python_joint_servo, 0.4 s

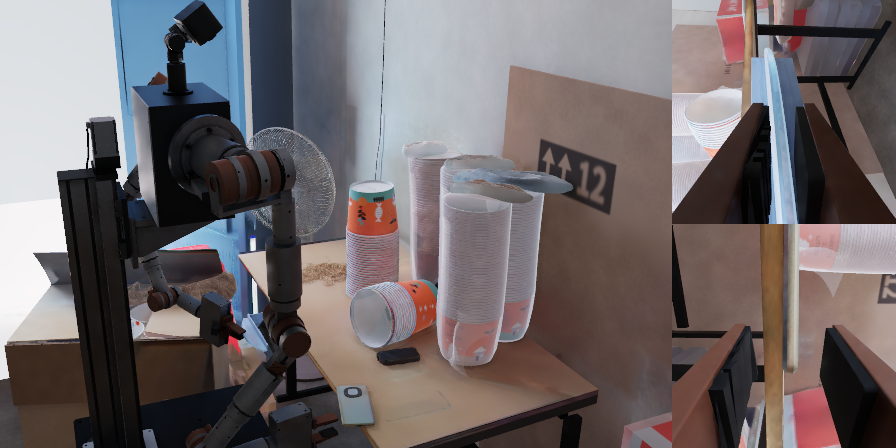R joints -87 94 -78 -43 -11 130 80, 170 -434 3, 99 15 -1, 1 -1 100, 30. L joints -51 -94 119 -62 29 -49 93, 104 126 -34, 50 -85 -15, -9 12 -99, 9. Camera -334 -1717 992, 35 87 -34, 93 -37 0
right.servo_j([-1.521, 1.646, -1.357, -0.746, -0.199, 2.261, 1.395])
right.gripper.move(0.030)
left.servo_j([-0.898, -1.636, 2.077, -1.075, 0.510, -0.864, 1.629])
left.gripper.move(0.009)

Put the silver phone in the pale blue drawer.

right.servo_j([-1.477, 1.642, -1.352, -0.786, -0.196, 2.255, 1.393])
left.gripper.move(0.004)
